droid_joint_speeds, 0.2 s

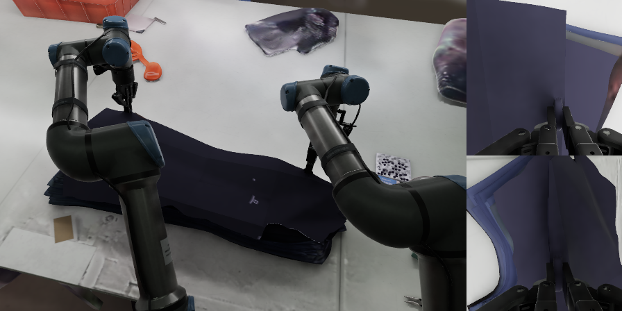R joints -66 -137 -49 -119 107 118, 606 -89 155, -62 5 -79, -77 16 61, 9. L joints -62 -143 -36 -103 98 -57, 729 588 156, -23 2 -97, 97 -10 -24, 9. Camera -47 4 1007, 60 14 -79, 23 -97 0

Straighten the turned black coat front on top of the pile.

[-0.02, -0.05, 0.00, 0.07, 0.01, 0.03, 1.00, -0.02, -0.09, 0.05, 0.03, 0.00, -0.02, 1.00]
